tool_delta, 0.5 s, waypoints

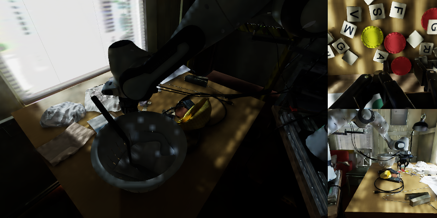R -128 515 496, 0 100 0, 70 0 -71, 42. Camera 530, 1 65 76, 100 -1 0

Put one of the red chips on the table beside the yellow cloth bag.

R504501501500501500501
